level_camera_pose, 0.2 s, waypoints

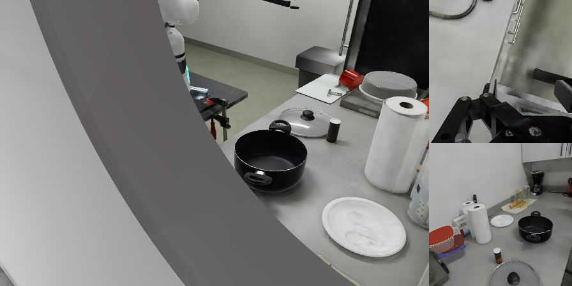R -337 648 865, -36 93 10, 42 7 91, 75. Camera 781, 0 56 83, 100 0 0
R416662466464593510542507591075

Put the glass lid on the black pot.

R420649475471594519555500584088
